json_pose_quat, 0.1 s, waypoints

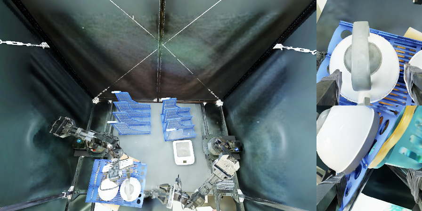R -291 6 179, 29 95 -8, 49 -22 -84, 53. L -236 185 319, -77 -20 -61, -26 97 1, 56. Camera -185 17 1139, 44 -1 -90, 2 -100 2
{"right": {"position": [-0.291, 0.006, 0.179], "rotation": [0.616, -0.729, -0.098, -0.282], "gripper": 0.053}, "left": {"position": [-0.236, 0.185, 0.319], "rotation": [0.439, 0.119, -0.889, 0.052], "gripper": 0.056}}

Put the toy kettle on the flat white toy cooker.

{"right": {"position": [-0.296, 0.005, 0.186], "rotation": [0.620, -0.726, -0.091, -0.284], "gripper": 0.052}, "left": {"position": [-0.236, 0.183, 0.330], "rotation": [0.449, 0.114, -0.884, 0.058], "gripper": 0.055}}
